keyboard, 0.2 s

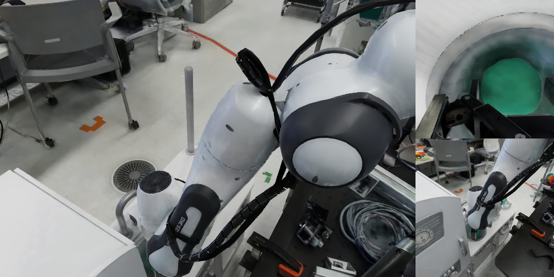R -127 839 381, -4 100 -6, 9 -5 -99, 78. Camera 808, 0 68 73, 100 0 0

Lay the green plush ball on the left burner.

> x4
